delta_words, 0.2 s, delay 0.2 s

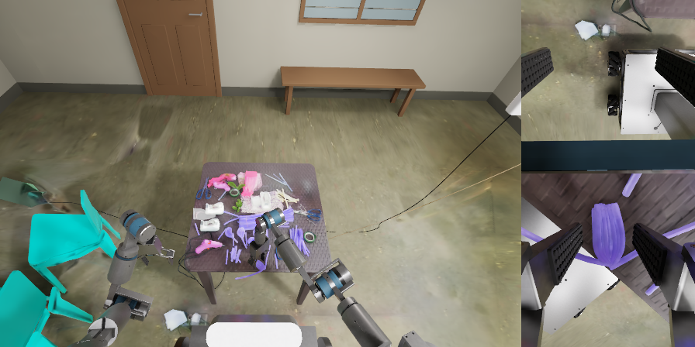R 19 1267 541, -1 100 0, 72 1 70, 49. L -393 1109 463, 2 100 0, 100 -2 1, 93. Camera 1290, 2 75 66, 100 -2 0

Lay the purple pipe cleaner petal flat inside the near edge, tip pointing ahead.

R right 1 down 4 tipaway 0 open 1 L right 0 tipaway 0
